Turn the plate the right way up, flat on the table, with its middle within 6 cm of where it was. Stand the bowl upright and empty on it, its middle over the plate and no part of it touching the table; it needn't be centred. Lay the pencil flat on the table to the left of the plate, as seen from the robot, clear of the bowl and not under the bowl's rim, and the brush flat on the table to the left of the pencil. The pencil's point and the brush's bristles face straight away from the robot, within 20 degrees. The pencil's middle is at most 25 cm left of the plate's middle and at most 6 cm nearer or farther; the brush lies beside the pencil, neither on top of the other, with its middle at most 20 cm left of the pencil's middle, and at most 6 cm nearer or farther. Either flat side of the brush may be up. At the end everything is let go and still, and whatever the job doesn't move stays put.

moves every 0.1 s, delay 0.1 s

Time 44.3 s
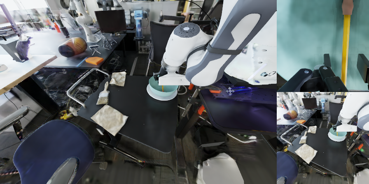C544 R535599377500591542400500499040e566445312

R502498498
R502498499
R501498499
R501498499
R500498498
R500498498
R500498498
R500498498
hold
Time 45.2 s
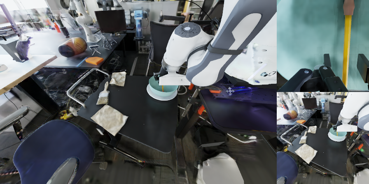C544 R536599377500591542400500500040e566445312

hold
hold
hold
hold
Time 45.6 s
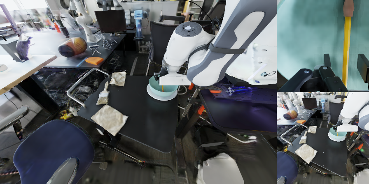C544 R536599377499591542400500499040e567444312

hold
R500500501500501499460
R500501501500501499460
R501501500500501499464
R501502499500501499475
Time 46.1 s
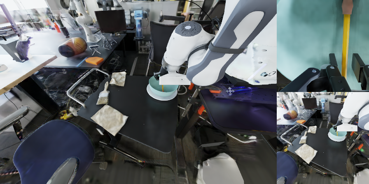C544 R536599377499591542400499499015e567444312

R501502499500501499485
R500502499500500499494
R500502500500500500494
R499502500500500500494
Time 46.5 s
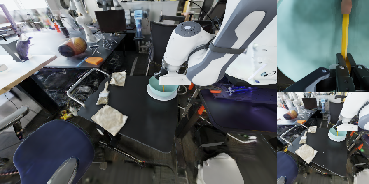C544 R536599377500591542400500500006e568444311

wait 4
R499490500
R499478500
R499460500
R501445497
R505442494
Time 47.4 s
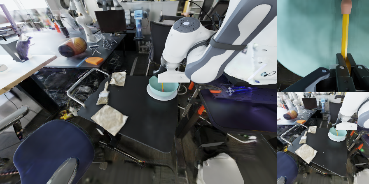C544 R534594379500590544400500500006e572442309

R509446492
R512464492497499499494
R511479495497498499494
R509490499498498499494
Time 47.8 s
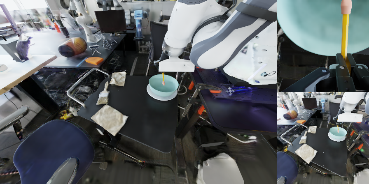C544 R534580377500590543400499502006e585433305

R507495502
R504496502
R503496501
R502496500
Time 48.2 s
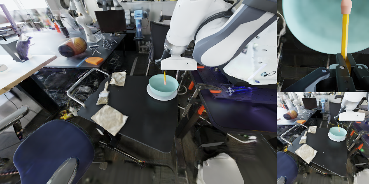C544 R535579377500590543400500502006e587431306

R501497499
R500498499
hold
hold
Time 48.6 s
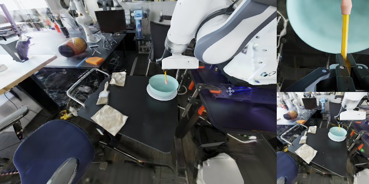C544 R536578376501591541400501500006e587429308

R498499501
R498500502
R498500502
R499500502
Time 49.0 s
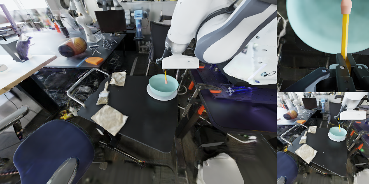C544 R536578376500591541400500500006e587429308

hold
hold
hold
R498502497498493498494
R497502493496485496494
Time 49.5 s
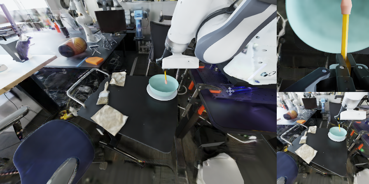C544 R536578377499591542400500499006e587429308

R496504487494479494494
R496505481491477493494
R495505476490477493494
R494504472489476493494
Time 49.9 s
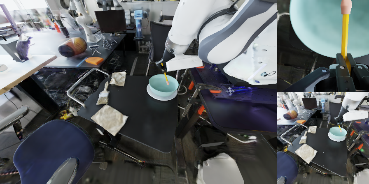C544 R534579373496592538403506475006e585427313

R494504469489476493494
R494504467489476493494
R493504467489476493494
R492504467489476494494
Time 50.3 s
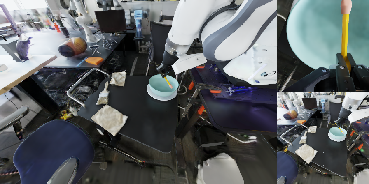C544 R533581365495595529413510451006e583423321

R491504468490476494494
R490504468490476493494
R489504469491476493494
R489504469491475493494
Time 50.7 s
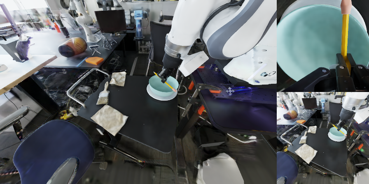C544 R531583355494598520430510430006e581421328

R491504470491476492494
R492505470491476491494
R493506471491476491494
R493506470492476490494
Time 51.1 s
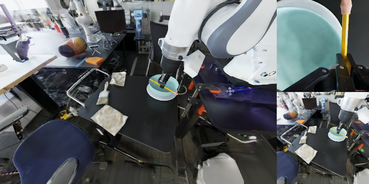C544 R528584347495599512448508415006e578420334

R494508471492476490494e487504517
R495510471492475490494
R495517472493476490494
R496525473493478490494
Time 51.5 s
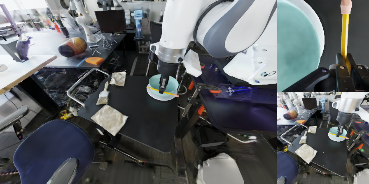C544 R525585338499600504473504404006e575421339

R497538479495486491494
R499547484497492492494
R500550489499497494494
R500547491499499495494
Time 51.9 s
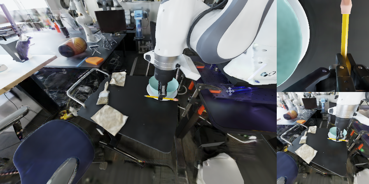C544 R524592332504600500489500401006e569426340

R499542493499500497494
R499536495499501497494
R499531497
R500526498
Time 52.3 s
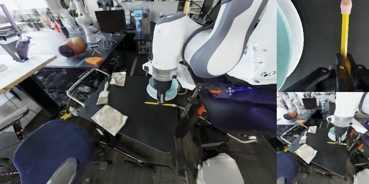C544 R524600331505600500490501401006e563432339

R500523498
R501519498
R501519498
R502519497
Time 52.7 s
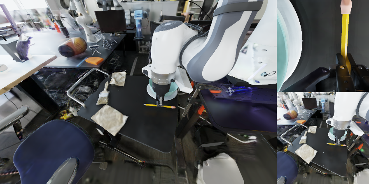C544 R524604331505600500490501401006e560436338

R502520497
R502519497
R502516498
R502514498
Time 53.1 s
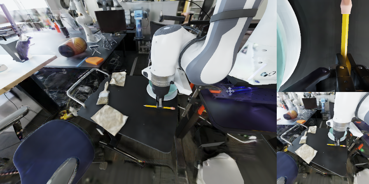C544 R524606331505600500490501401006e559437338

R502512498
R502511498
R503510498
R502510498
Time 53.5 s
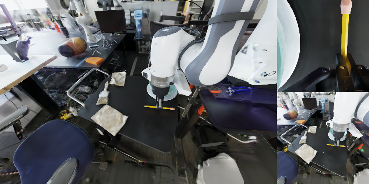C544 R524607331506600500489501401006e558438338

R502507499
R501504499
hold
hold
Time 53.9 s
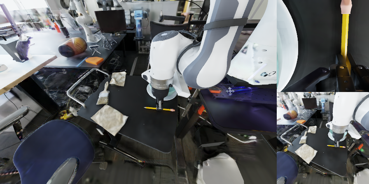C544 R524609331507600499489500401006e556440339

R500498499
hold
hold
R501498501
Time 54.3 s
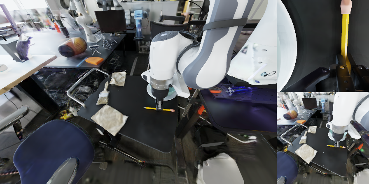C544 R524609330507600499488500401006e556440339

R501498500
R501498500
R501498500
R501498500
R501498500
R501498500
R501498500
R501498500
R501498500
R501498500
R501498500
R501499500500500500524
R501499501500500500524
R502499501500500500522
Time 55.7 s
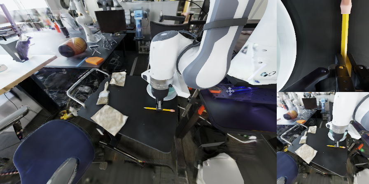C544 R524609330507600499488500401012e556440339

R502499501500500500512
R502499501
hold
hold
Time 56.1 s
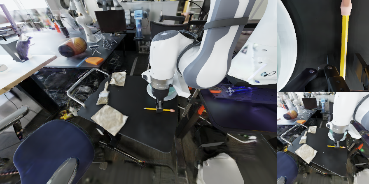C544 R524609330507600499488500401030e557440339

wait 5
R499486501
R499471501
R489459504500496500540
R481450507500491500540
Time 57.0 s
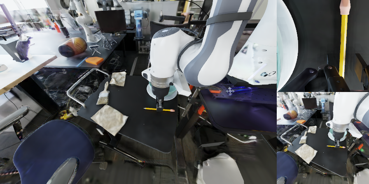C544 R524606330507600499489500401032e558437339

R470459511500484500540
R464471514500477500534
R460484516500474500524
R456495518500472500515
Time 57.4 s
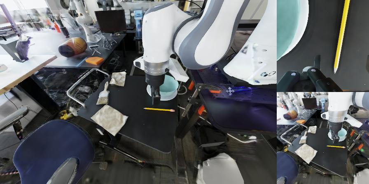C544 R516593333506600499504499400068e565429342

R453500519500472500505
R451503519500471500500
R450506517500471500500
R449509515500471500500
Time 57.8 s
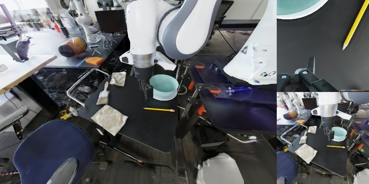C544 R502589338505600500535498406078e563429347

R449510514500471500500
R448511514500471500500
R448511515500471500500
R447511515500471500500
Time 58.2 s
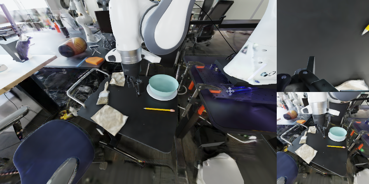C544 R491588342504600501557498418078e560432351

R447511515499471500500
R447511515499471501500
R446511516499471501500
R447512516500471501500
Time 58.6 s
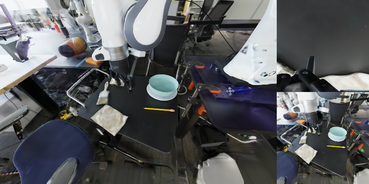C544 R478586346503600501578498438078e557437355

R446512516500471500500
R446512515500471500500
R446512515500472501500
R449513515499474501500
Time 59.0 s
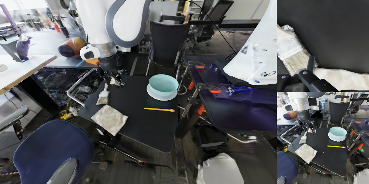C544 R465585350502600501593498463078e553442360

R458514513500480501500
R464514512500482500500
R468514510500484500500
R471514509500485500500
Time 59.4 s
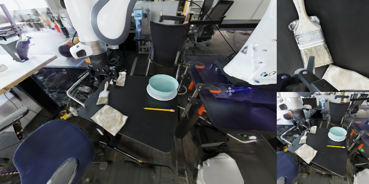C544 R455584353501600500599499484078e550448363

R474514509500487501500
R479514508500491501500
R482514508500491501500
R484514507500490500500
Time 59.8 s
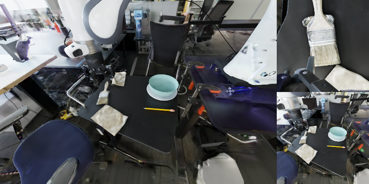C544 R450584354501600500600499497078e548452364

R484513508501489500500
R483513508501489501500
R483513508501490501500
R487513507500493501500
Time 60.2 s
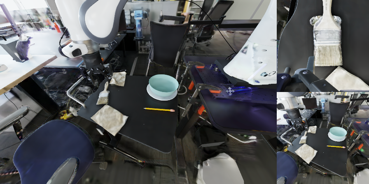C544 R447584355500600500600500509078e547455365

R490514506500496500500
R492514506
R493514506
R493513505
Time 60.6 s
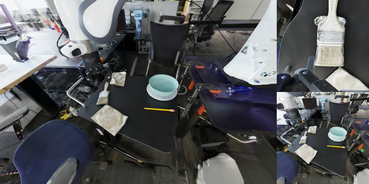C544 R446584355500600499599500512078e546456366

R494513505
R494512504
R496509503
R497505501
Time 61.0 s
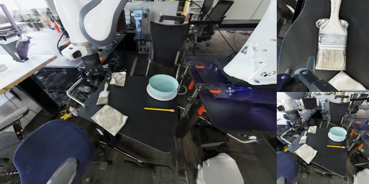C544 R445587357501600499599500514078e546458367

hold
R500497499
R501496499
R502497500
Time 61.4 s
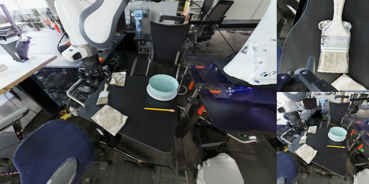C544 R444588357500600499599500513078e545461367

R503498500
R503498501
R503498500
R503498500
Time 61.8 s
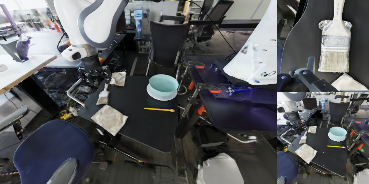C544 R444588357500600499599500512078e545460367

R503498500
R503498500
R503498500
R503498500
R502498500
R502499501
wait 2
